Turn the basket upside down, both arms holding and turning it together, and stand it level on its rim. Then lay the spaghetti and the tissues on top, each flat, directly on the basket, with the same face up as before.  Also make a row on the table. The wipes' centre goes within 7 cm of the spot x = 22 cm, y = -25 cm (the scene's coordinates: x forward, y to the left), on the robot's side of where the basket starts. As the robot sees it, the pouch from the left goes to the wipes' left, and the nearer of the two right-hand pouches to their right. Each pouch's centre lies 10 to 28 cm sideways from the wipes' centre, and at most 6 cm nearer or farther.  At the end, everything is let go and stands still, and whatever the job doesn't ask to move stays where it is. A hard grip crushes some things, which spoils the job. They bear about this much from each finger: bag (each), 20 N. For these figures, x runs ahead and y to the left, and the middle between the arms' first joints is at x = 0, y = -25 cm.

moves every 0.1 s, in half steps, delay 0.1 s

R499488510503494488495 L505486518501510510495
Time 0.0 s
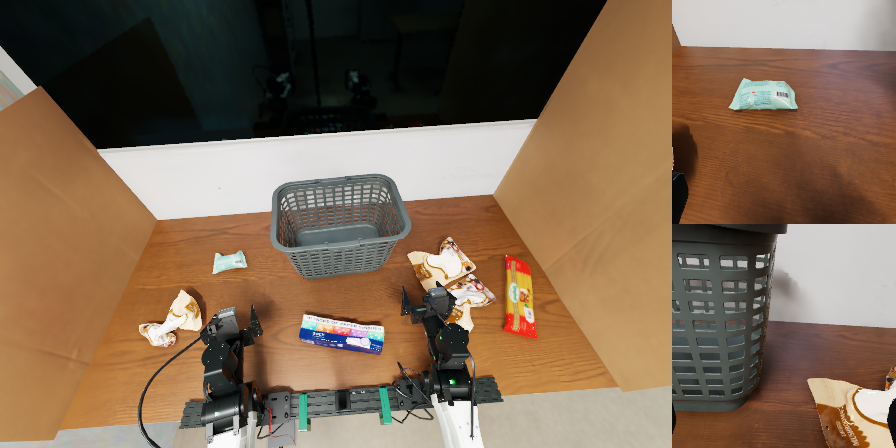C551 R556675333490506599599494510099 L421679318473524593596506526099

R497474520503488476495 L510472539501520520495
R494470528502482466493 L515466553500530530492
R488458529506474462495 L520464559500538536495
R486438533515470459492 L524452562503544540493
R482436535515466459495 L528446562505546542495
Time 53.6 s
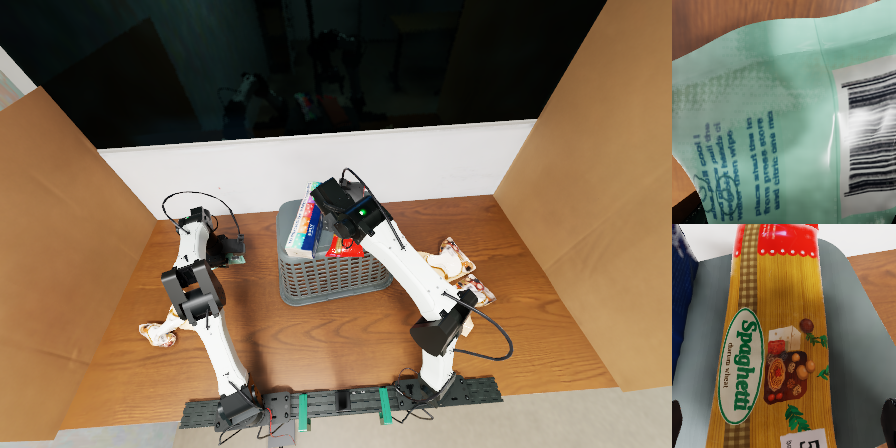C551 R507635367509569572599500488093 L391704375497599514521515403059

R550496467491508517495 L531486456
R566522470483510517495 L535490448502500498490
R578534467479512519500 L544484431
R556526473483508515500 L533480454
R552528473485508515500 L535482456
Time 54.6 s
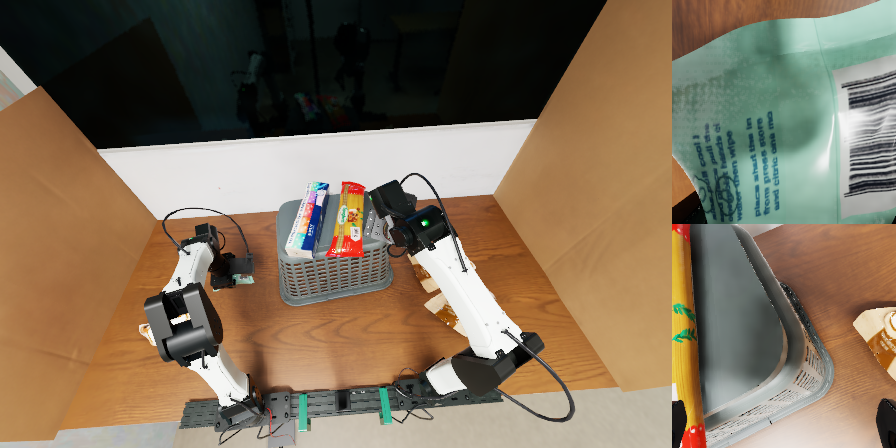C551 R533636355506577564595515473087 L405698352497599516520517403059

R567556478481508515500 L552504433
R545542481485502513500 L539500454
R539544480485500513500 L541504458502500500490
R545550479485502513500 L547510453
R562560476483504515500 L558514438500498500490
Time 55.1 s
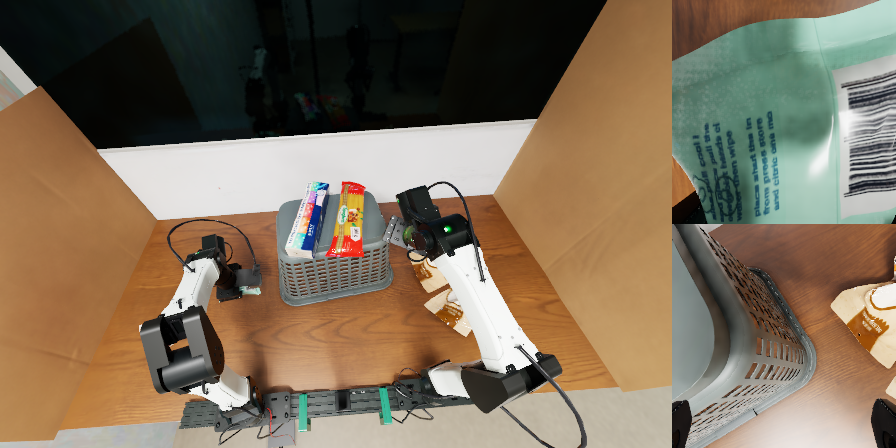C551 R545643352505582558592519465084 L414697341497598519518519404059

R539546482485500511500 L539508458
R537546480487500513500 L538510462502496500490
R543554481485500515500 L547516459
R558564474485504515500 L561518448500498500490
R535548482489500513500 L544514465
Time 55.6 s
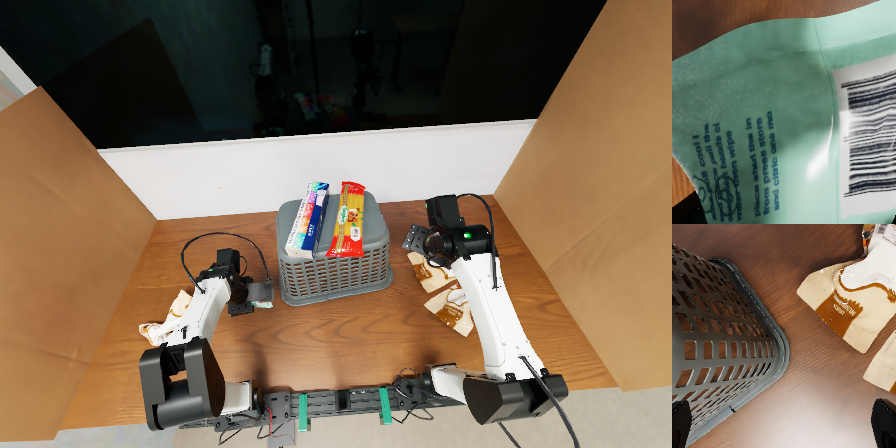C551 R558651349504586552588522457084 L426698331497598521517521404059

R531550480489500513494 L544514469502494500490
R539554480489502515494 L552518467502494500490
R554564475487504517500 L567522458
R535548482489500513500 L544516471502492498490
R531548482491498515500 L546518477500490498490
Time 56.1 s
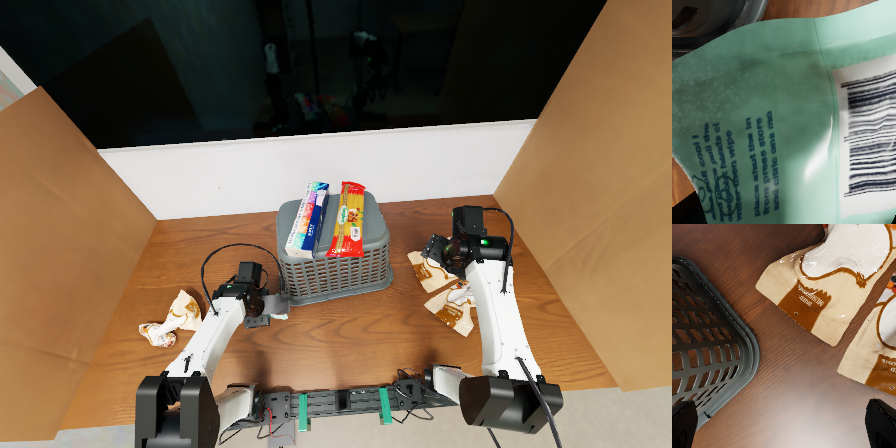C551 R570659345503589546583523449078 L438700323498597524514524404059

R537554480491500515500 L556518475500492498490
R550568475489504517500 L572520470498494498490
R529552482491500515500 L547516479498490498490
R529554482493500518500 L549516487498488500490
R535562482491502517500 L559518492496488500490
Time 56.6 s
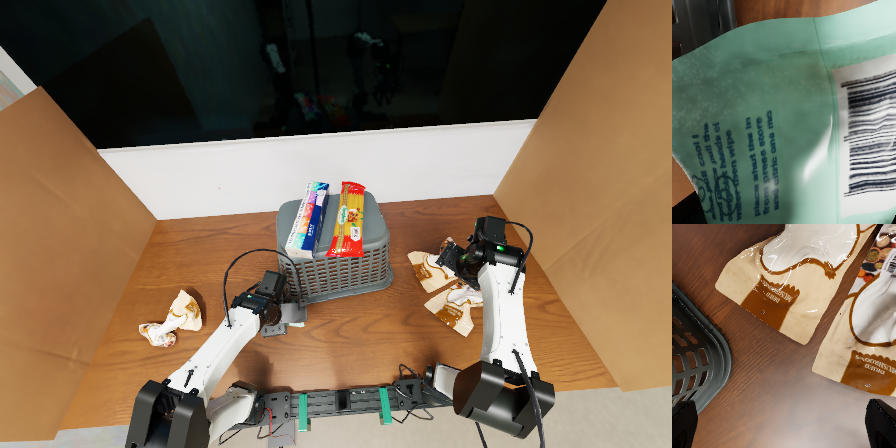C551 R580667341501591542579525444078 L451702318499597525514525404059

R548576477489504519500 L575520489494490500490
R527562484491500517500 L548520495492488499490
R527564484491500519500 L554514505496488502490
R531568482493502520500 L567508514498490502490
R544580477491506521500 L585506517496490502490
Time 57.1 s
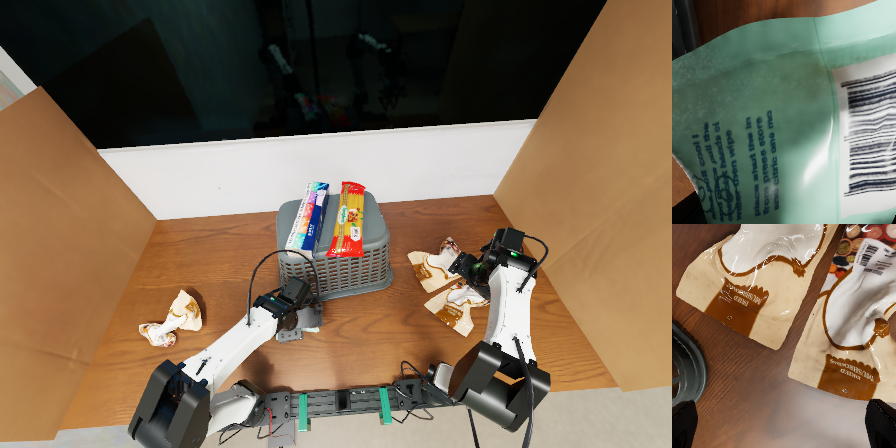C551 R591676338499592539574527438078 L463705315499598521515521403059

R523564481493502520500 L561504518498488500490
R521564483495500522500 L559506518498488500490
R523572483497502522500 L567508518498490502490
R529584480495504524500 L579508519496492502490
R515570483495502522500 L561508516498490502490
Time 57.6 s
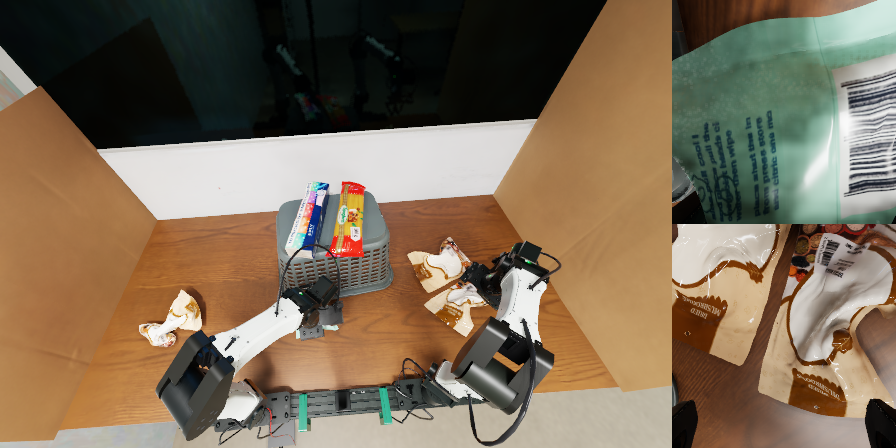C551 R600687335495593535568529433078 L478706316500598519516519403059

R507560488497502522500 L545514515496488504490
R501556492499502520500 L537520514494488504490
R499558490499502522500 L535524516494490504490
R495554490499502522500 L531522512494492504490
R493546492499500520500 L527518512494492504490
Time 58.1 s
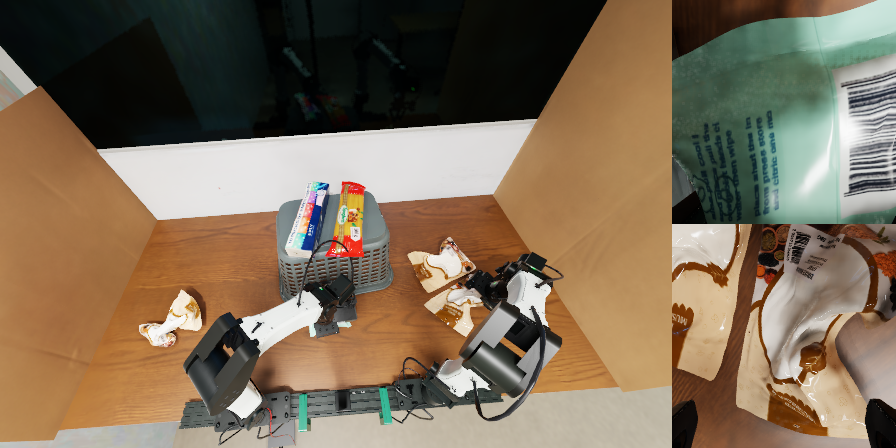C551 R605696333490594533564531430078 L487708318498599517521517404059

R491540491499500518500 L525516510496494502490
R491538491499500516500 L521516509496494502490
R491536491501502516500 L520516507494496504490
R491536491501502516500 L522516507494496504490
R491538491499502518500 L522516507494496502490
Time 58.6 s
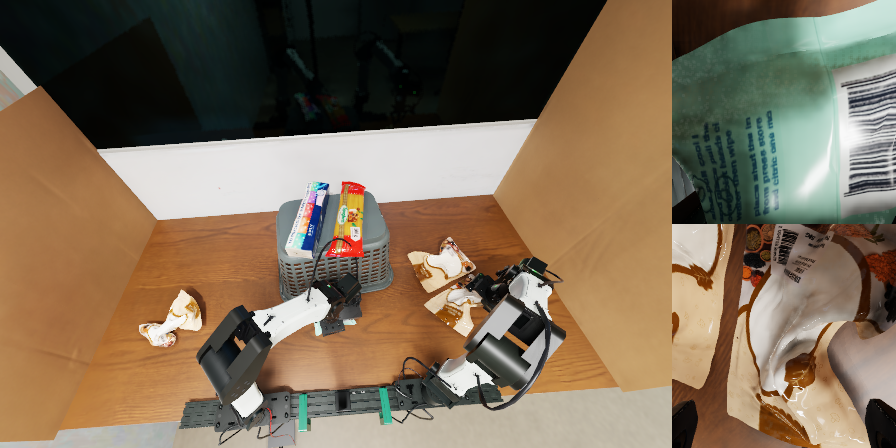C551 R606701333488594533563533430078 L491710320498599516524516404059

R489532491499502516500 L516514503496496502490
R486526493501500516500 L512512503
R486520493501500514500 L510512503
R484520493501500514500 L508512502
R484518493501500512500 L508512502
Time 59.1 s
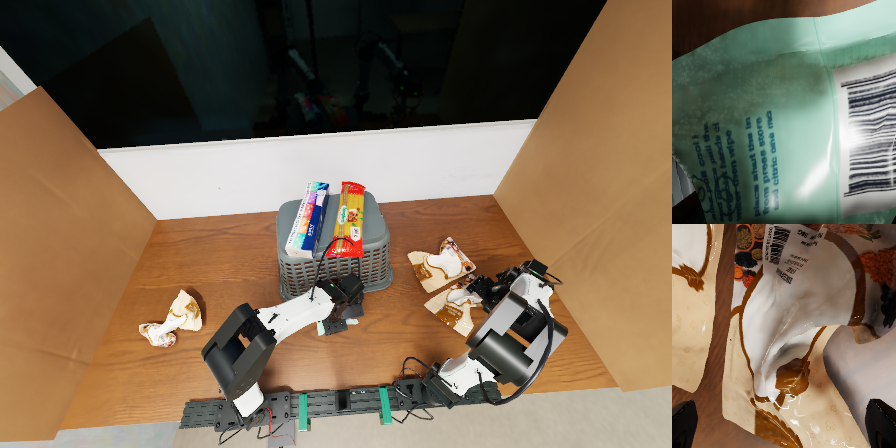C551 R607703332486594532562533429078 L492710320497599515525515404059

R484518493501500512500 L508512502
R488516495501500510500 L506510502
R492510499501500508500 L504504500
R496504500
hold
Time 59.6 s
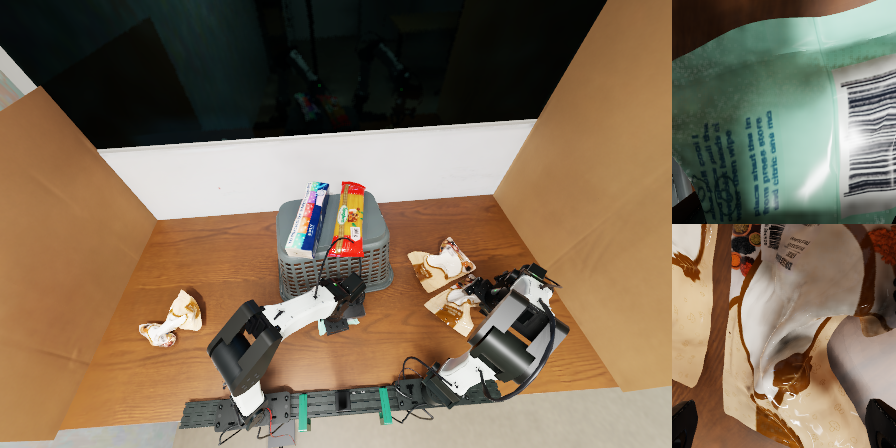C551 R605705332481593533560537429078 L493712320496599514525514404059

hold
hold
hold
R492518496494500504500 L496510496498500502507
R485534491492500507500 L492518494496500504500
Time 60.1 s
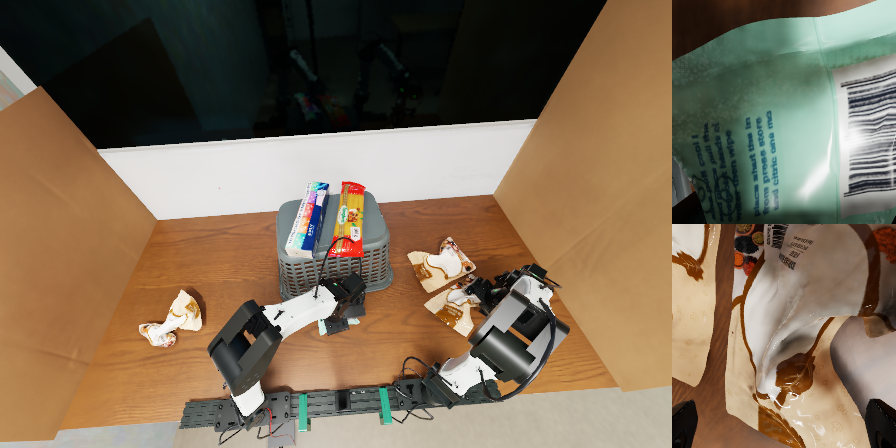C551 R605705332481592533560538429078 L493712320496599514525514404059

R486546495492502505500 L492522494
R492544501 L492522494
R498540506 L494522496
R496540506 L494524496
R492540503 L490528493
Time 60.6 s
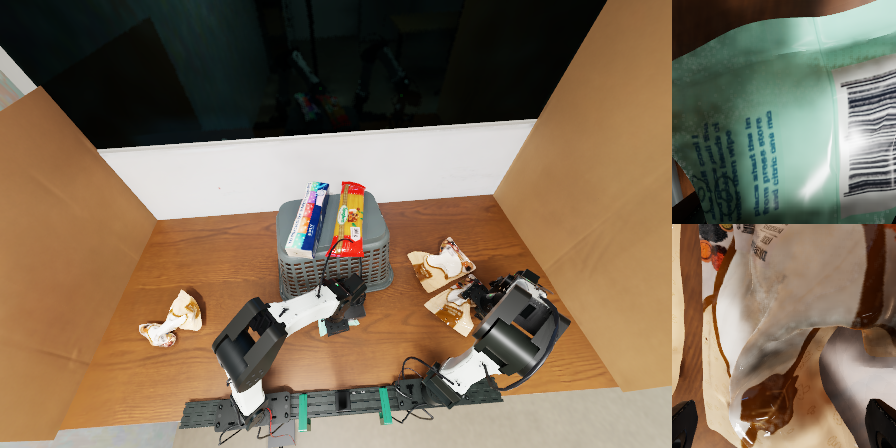C551 R604713331479593531559538428078 L493714320495599512525513404059

R490540503 L489530491
R497526510500500496500 L489526491498500502500
R505512516502500494500 L491520491500500500500
R503504512500500496495 L489516491500500502529
R501504510500500496495 L487514489498500502529
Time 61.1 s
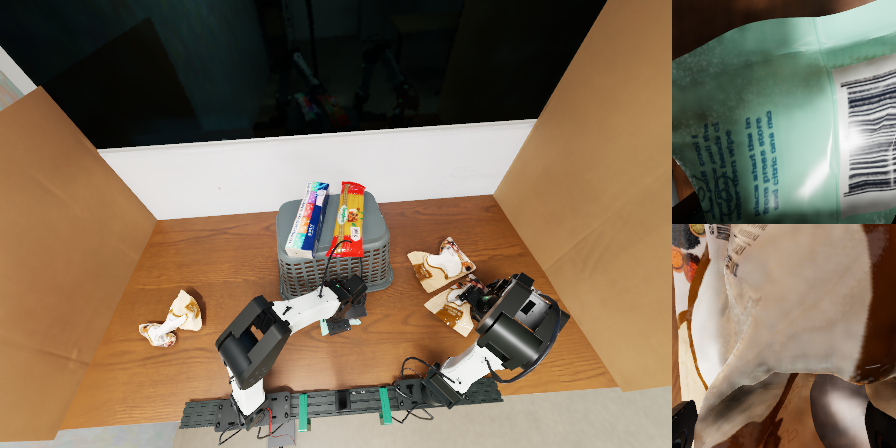C551 R605719332480592533559538429077 L494717322497599514525514404066

R498504506498500498494 L485512489498500504516
R496504506498500498494 L485512487
R496504504498500500494 L485512489
R494504504498500500494 L485512489
R496502502498500500494 L489510491
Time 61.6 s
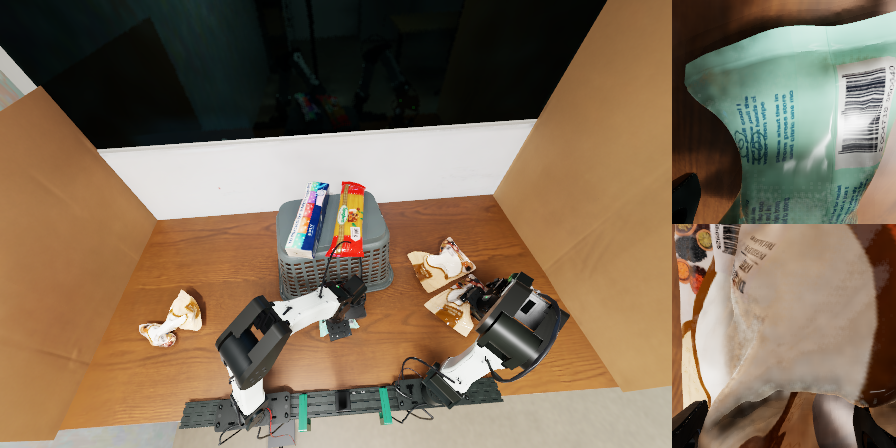C551 R605719333481592534560538429066 L494717321497599513525514404087

R498502500498500500494 L494504496
R500502498498502500494
R500502498498502500494
R500502498498500500494
R502502498498500498494
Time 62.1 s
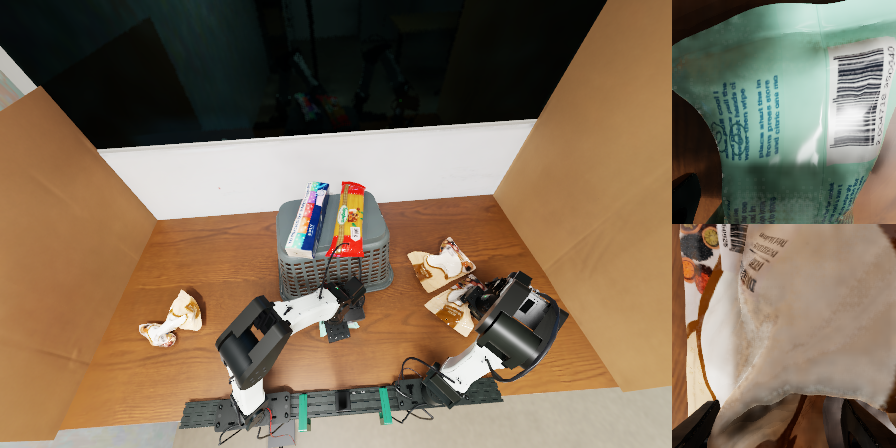C551 R605719334481592534559538429055 L493718320496599512525513404087

R502502498498500498494
R502500498498500500494
R502500498500500500494
R502500498500500500494
R502500498500500500495
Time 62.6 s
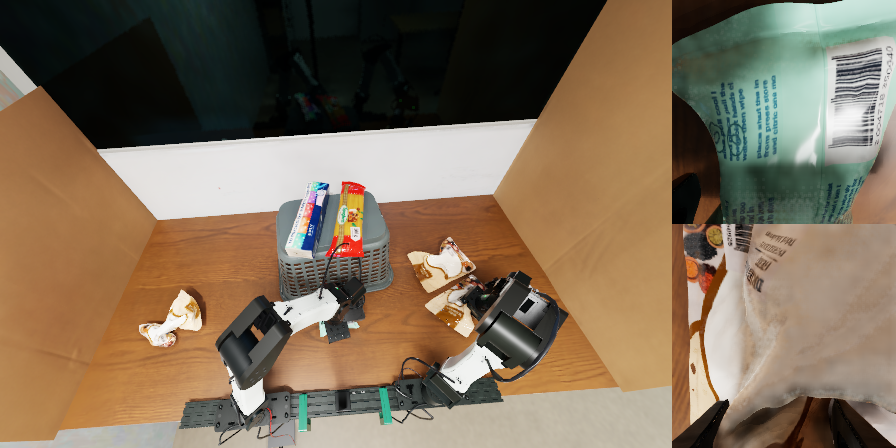C551 R604719334481592533559538429047 L493718320496599512525513404087

R502500498500500500495
R502500498500500500507
hold
hold
hold
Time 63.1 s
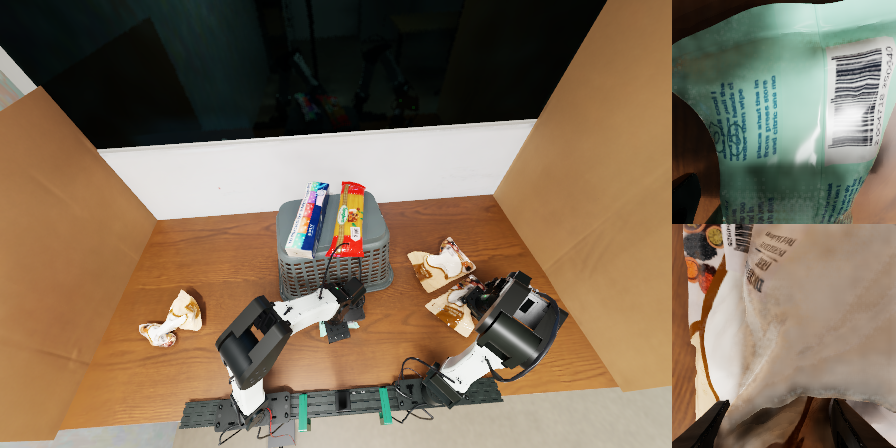C551 R604719334481592533559538429047 L493718320496599512525513404087

hold
R500484500 L500474498
R500468502 L500448496
R502446504 L506418496
R511426511504500494500 L520392505506500492500
R517404521513502487500 L506384504515498489500
R516388527519504483500 L484386497521496487500
R497402522519504483500 L456408495519494491500
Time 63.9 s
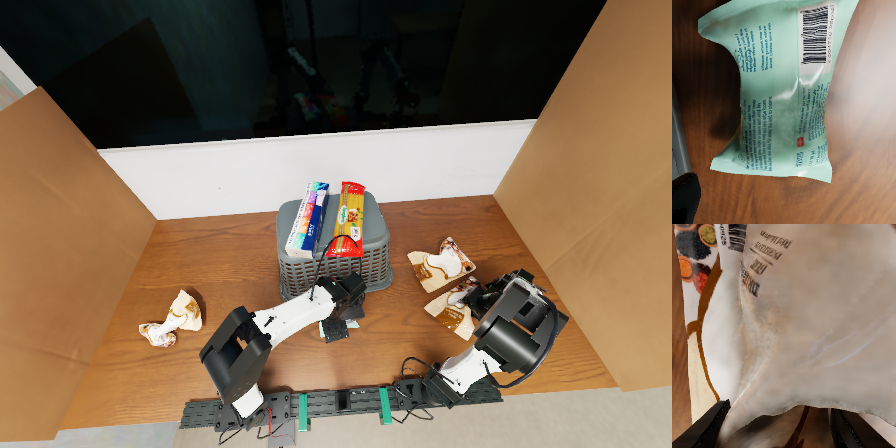C551 R602713330478593528558536427047 L491704316495599512525513404087

R475422518515502487500 L436432496512492495500
R457440511510502493500 L418458491506490500500
R464462506508502497500 L434478498502492502500
R458474497506504498500 L434482500500494502495
R448478495 L424484501498494504495
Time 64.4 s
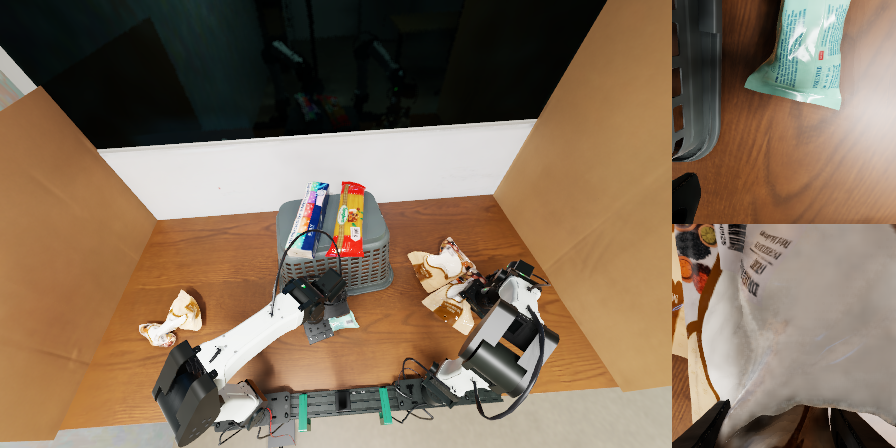C551 R597703331483593532560536428047 L480691314500598520532519407087

R438476496 L410482498498494504500
R456476501506504498500 L438484498
R456480499504504500500 L438488500498500502500
R450484495 L428492501494498502500
R438484490 L412490500494496502500
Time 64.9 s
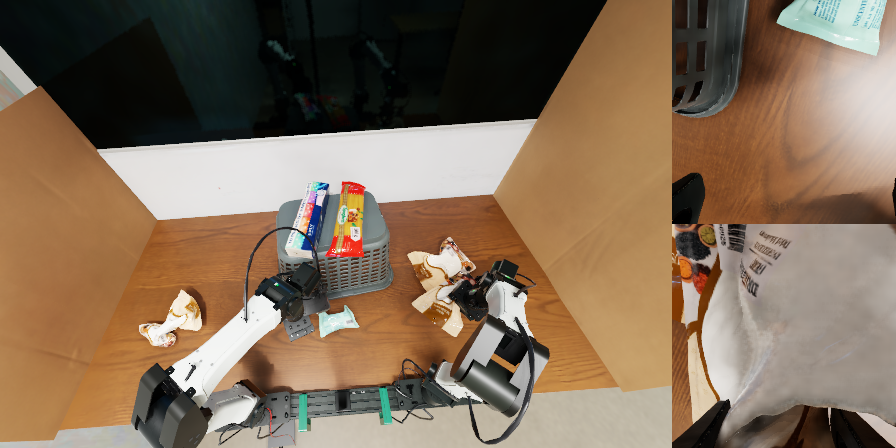C551 R587701329483594531560535428047 L465688316497598520539520410083

R454484495504506500500 L440490496
R454486493504506500500 L442492496494502500495
R450488493504506500500 L432494498492500498495
R441488488506504500500 L416494499492498498500
R458488493506506500500 L442494496494502498500
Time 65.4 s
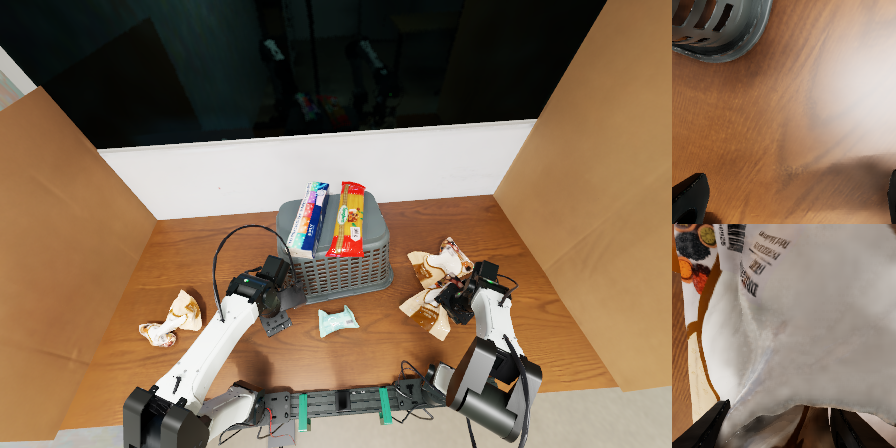C551 R577701327483594530561534428046 L449686317495598518546518413079

R456490493506506500500 L446496497492504498500
R450494491504506502500 L438496500492502498500
R443494488506504502500 L422494505492500498500
R460492495506506502500 L446492505494504498500
R460494494506506502500 L445490511494504496495
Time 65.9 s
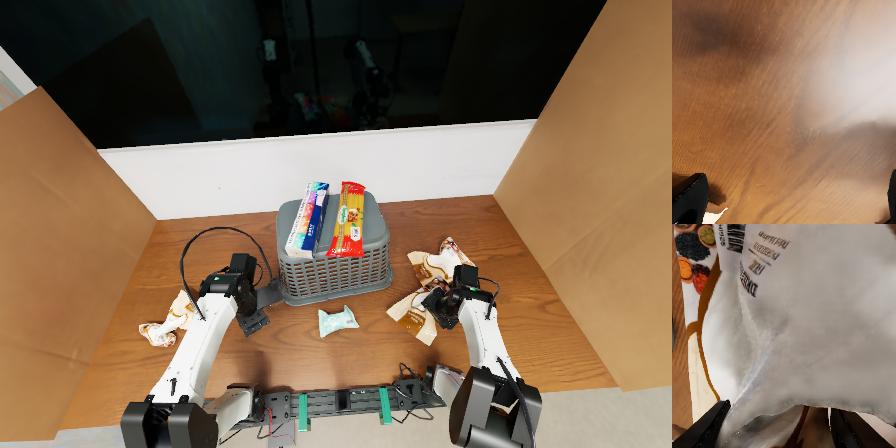C551 R566701324482594530561535429046 L434686317493599514552515416079

R454498493506506500500 L437488516496502494495
R443500488508504502500 L421488517496500494500
R460496495508508502500 L445488515496504496500
R464500492508508502500 L445488515498506496500
R460506492508508502500 L435488514498504494500
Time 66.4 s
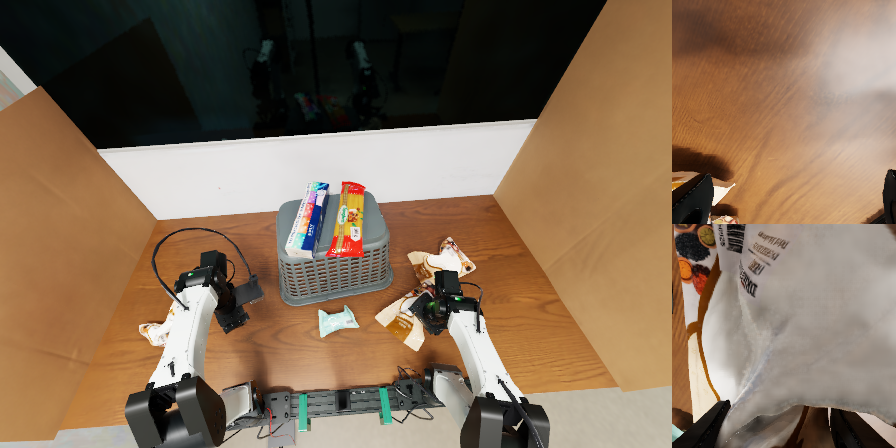C551 R557703321481594530561535429046 L421685318494599510556512418075

R451510487508506504500 L419490515496500494500
R464506492506508504500 L443490514498504494500
R474516492504508502500 L443492512498504494500
R476526493506508500500 L433492514501502492500
R473536486504506498500 L415494515501498492500
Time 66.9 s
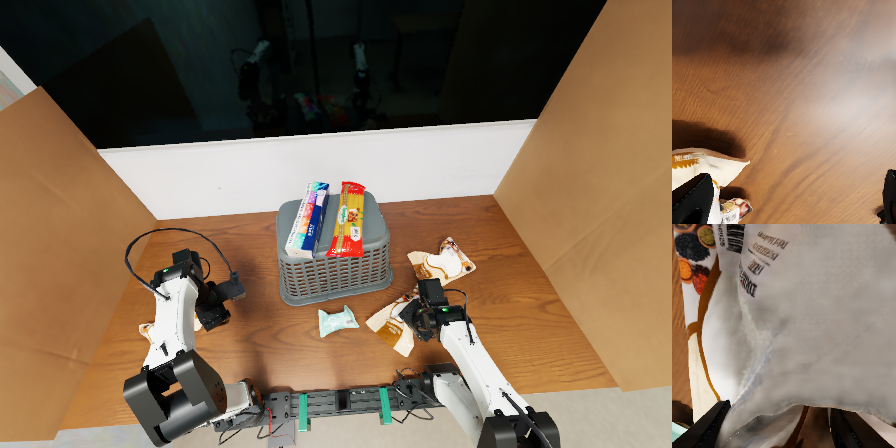C551 R549707317481593530562536430046 L407685319495600508559509420075

R483524491504506498500 L439496512500502494500
R494506500504508500500 L441498510500504494500
R499496508506506500500 L433498512501502492500
R497492510508504502500 L415500513501500492500
R496492508508502502500 L437502510500502494500
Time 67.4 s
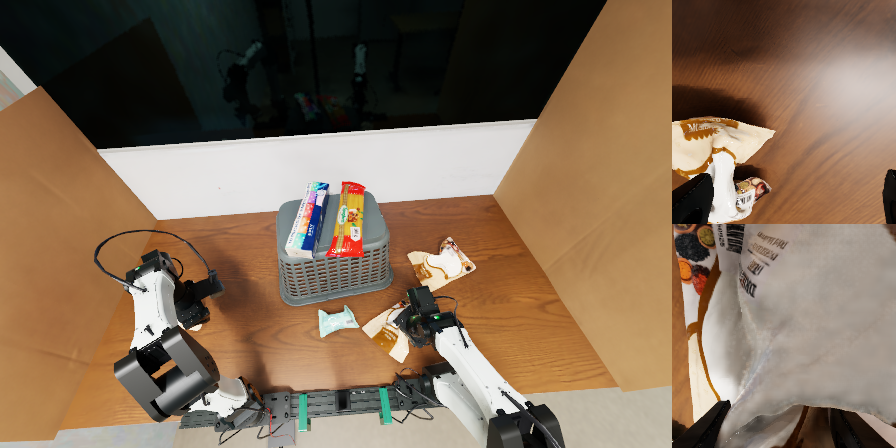C551 R547712315483594529561534428046 L392685320497600506563507423075

R496492506506502502500 L439504510502502494500
R496492508506502502500 L431504510502500494500
R496492508506500500500 L413510509502498492500
R498494504 L437508506502500492500
R498496502 L439514508502500492500
